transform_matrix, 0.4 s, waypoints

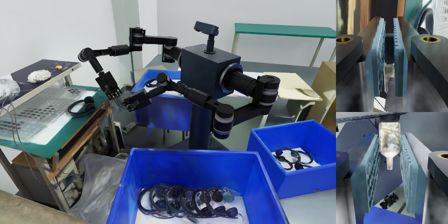R 494 -229 102, -26 43 -87, 61 -62 -49, 15. L 513 -196 89, 68 -54 -49, 38 -31 87, 6. Camera 852 823 775, -47 -68 -56, -83 56 0
right matrix: 0.751 0.607 -0.260 0.494 0.653 -0.625 0.429 -0.229 0.098 -0.492 -0.865 0.102; gripper: 0.015
left matrix: 0.622 0.384 0.683 0.513 0.783 -0.305 -0.542 -0.196 0.000 0.872 -0.490 0.089; gripper: 0.006

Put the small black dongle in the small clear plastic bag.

right matrix: 0.749 0.609 -0.262 0.492 0.655 -0.620 0.431 -0.230 0.100 -0.494 -0.864 0.102; gripper: 0.000
left matrix: 0.618 0.381 0.688 0.518 0.786 -0.303 -0.539 -0.192 0.003 0.873 -0.487 0.090; gripper: 0.000
